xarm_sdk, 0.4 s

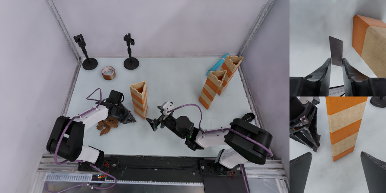R 231 26 145, 66 75 -6, 75 -66 1, 85. L 244 151 46, 31 -31 -90, 62 -65 44, 17. Camera -184 21 963, 53 6 -85, 4 -100 -4
right.set_servo_cartesian([230.8, 25.6, 145.5, 174.5, -86.8, 54.5])
right.set_gripper_position(843)
left.set_servo_cartesian([244.1, 151.5, 46.4, 154.0, -0.3, 43.9])
left.set_gripper_position(168)

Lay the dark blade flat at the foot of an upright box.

right.set_servo_cartesian([230.9, 25.6, 145.6, 174.7, -87.0, 54.3])
right.set_gripper_position(850)
left.set_servo_cartesian([256.4, 144.1, 39.1, 153.0, -0.7, 44.2])
left.set_gripper_position(104)
